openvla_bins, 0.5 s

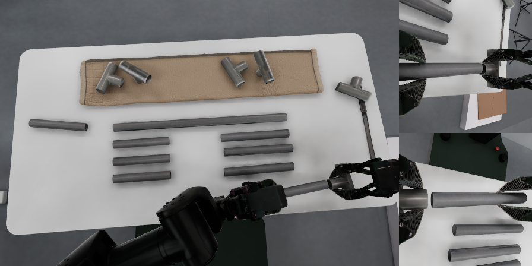R 387 144 766, -53 28 80, -17 -96 22, 32. L 219 173 753, 72 3 69, 20 95 -25, 26. Camera 842, 3 -22 -97

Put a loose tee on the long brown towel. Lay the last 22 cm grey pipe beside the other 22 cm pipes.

133 127 129 128 128 128 0 123 128 128 128 128 128 0
